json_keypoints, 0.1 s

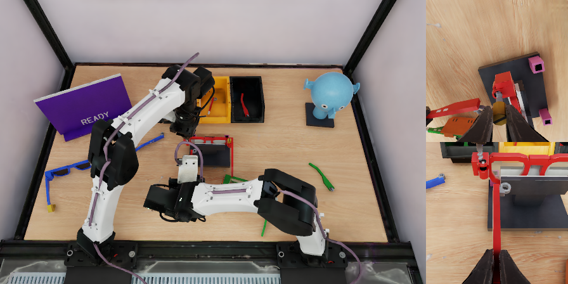R 225 53 98, 83 -4 -56, -2 -100 4, 6. L 335 66 142, -2 3 -100, 95 -30 -3, 11. Camera -164 -6 964, 50 -1 -87, 0 -100 1
{"right": {"points": [126.0, 58.2, 165.5, 225.3, 66.1, 97.4, 224.8, 40.5, 98.5]}, "left": {"points": [337.4, 62.6, 262.4, 350.0, 61.2, 142.1, 319.9, 70.5, 142.9]}}

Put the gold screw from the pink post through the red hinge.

{"right": {"points": [131.6, 78.8, 176.4, 230.4, 87.1, 108.1, 230.1, 67.1, 108.2]}, "left": {"points": [331.4, 65.1, 273.0, 340.3, 63.4, 152.9, 321.0, 68.7, 153.0]}}
